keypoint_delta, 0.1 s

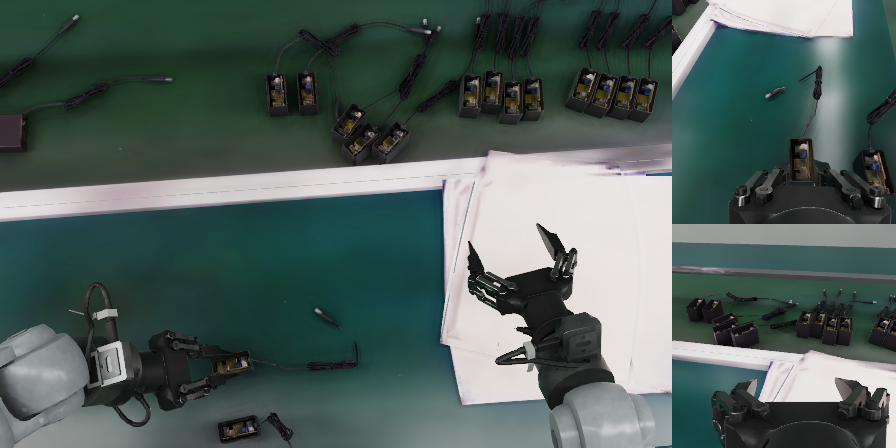R 211 1149 267, -21 57 80, 97 0 26, 89. L -136 1209 113, 62 77 13, 22 -1 -98, 26. Camera 1252, 0 97 24, 100 0 0

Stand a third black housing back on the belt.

L501452504496500527508499476
